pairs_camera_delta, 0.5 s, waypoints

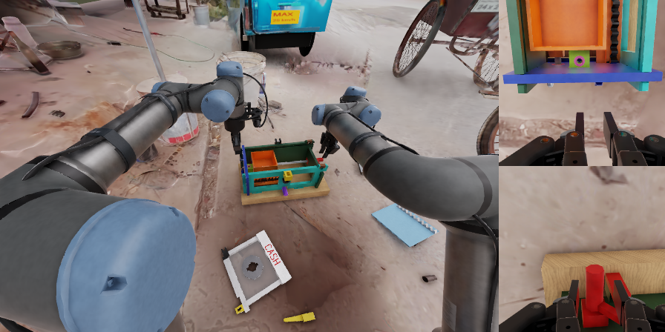R 377 -62 885, -14 75 65, 11 66 -74, 34. L -50 -67 721, 2 67 74, 11 73 -67, 20. Camera 750, -3 -66 -75

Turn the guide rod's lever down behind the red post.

R: position x=-5 y=+25 z=+22 rotation rx=-1.5 ry=+0.4 rz=-0.3 grip=+1 | L: position x=+0 y=+0 z=+0 grip=-1
